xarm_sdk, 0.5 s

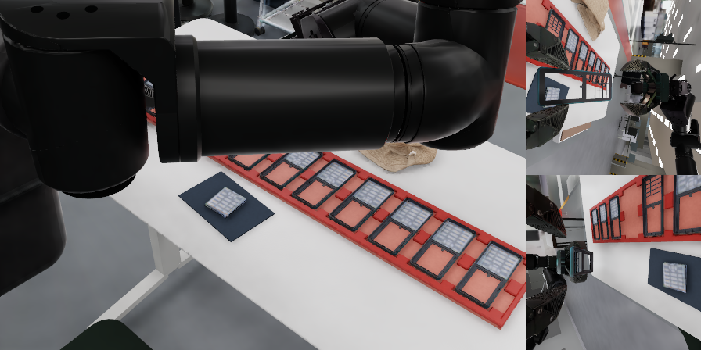R 406 50 213, -21 79 -58, -98 -14 16, 72. L 380 150 146, 11 -98 -16, -98 -14 17, 53. Camera -182 -559 763, 55 49 -67, 67 -75 0
right.set_servo_cartesian([405.6, 50.2, 212.7, 164.1, 53.2, -94.7])
right.set_gripper_position(640)
left.set_servo_cartesian([379.6, 150.4, 146.1, 133.6, -76.6, -36.1])
left.set_gripper_position(479)

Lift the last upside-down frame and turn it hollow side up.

right.set_servo_cartesian([399.4, 72.4, 195.1, 163.0, 53.3, -95.5])
right.set_gripper_position(642)
left.set_servo_cartesian([379.6, 150.2, 146.2, 133.1, -76.7, -35.7])
left.set_gripper_position(355)
